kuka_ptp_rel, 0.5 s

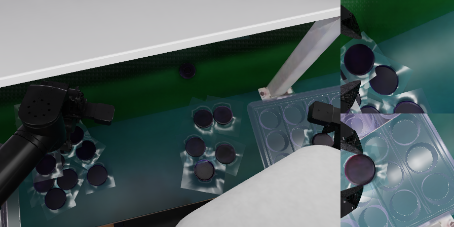R joints 32 -48 -6 -129 41 54 81, 222 -418 47, -1 0 -100, 87 -50 0, 63. L joints -49 47 -73 -86 -32 21 -83, 428 312 17, -12 18 -98, -93 33 17, 79. Camera 158 66 888, 29 -7 -95, -23 -97 0

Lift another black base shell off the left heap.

R: PTP_REL {A1 0.24, A2 0.00, A3 -0.02, A4 -0.22, A5 0.31, A6 0.24, A7 -0.18}
R: GRIP(78.8)
L: PTP_REL {A1 0.08, A2 0.11, A3 -0.01, A4 -0.13, A5 -0.12, A6 0.06, A7 0.07}
L: GRIP(48.6)
